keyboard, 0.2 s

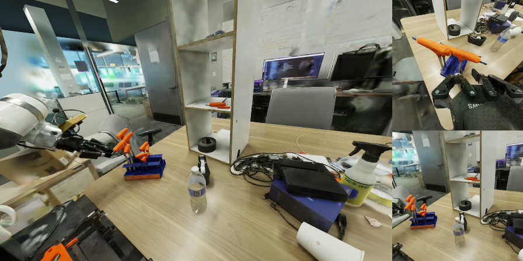R -419 296 475, 70 64 30, 42 -2 -91, 30. Camera 487, -3 41 91, 100 8 0

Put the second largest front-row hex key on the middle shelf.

> w1 x1
